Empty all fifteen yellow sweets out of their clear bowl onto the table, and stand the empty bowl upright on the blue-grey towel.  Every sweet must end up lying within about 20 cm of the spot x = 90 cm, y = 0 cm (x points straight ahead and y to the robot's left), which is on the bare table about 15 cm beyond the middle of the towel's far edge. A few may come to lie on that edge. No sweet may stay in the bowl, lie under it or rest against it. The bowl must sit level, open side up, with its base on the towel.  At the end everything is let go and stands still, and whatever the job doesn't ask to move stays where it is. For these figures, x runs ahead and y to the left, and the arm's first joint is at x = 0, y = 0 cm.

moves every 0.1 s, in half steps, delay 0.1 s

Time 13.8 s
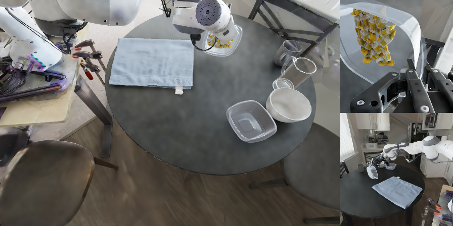C564 R566620422545555570511418556017e420563368

R498488473544510488490
R497488471544512488490
R498492469542512489490e475550461
R496494465542512489490e477548467
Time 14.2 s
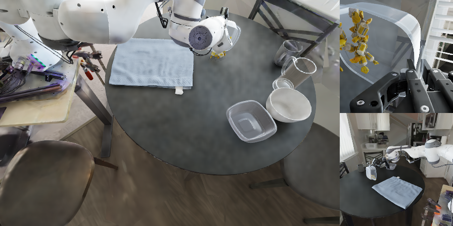C564 R564619423547537580508408538017e418571362

R498498464541512490490
R496500465541510490490
R494504466542508492490
R492506466542506492490e482550485
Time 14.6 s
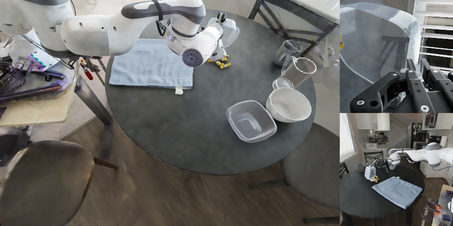C564 R562620424550519584504402520017e416577360

R494506462534506494490e488530491
R502502460520508495490
R506500459509506499490
R507498461503506501490
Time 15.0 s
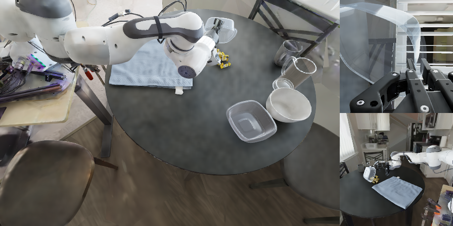C564 R561621424551504586501400504017e414582359

R506500462
R506502462
R504502467
R502502476
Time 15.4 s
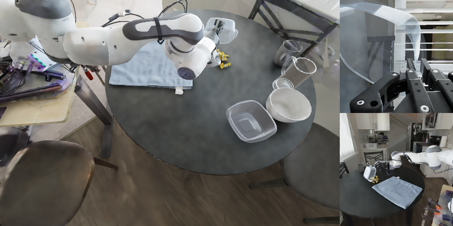C564 R561620421553503585500400503017e414582359

R500502488
hold
R499502505
R499502505
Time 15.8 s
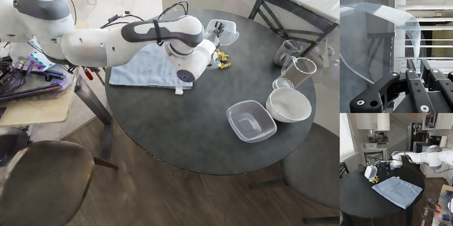C564 R561620419554503584501400503017e414582358

R499502505
R500502504
R500502504
hold
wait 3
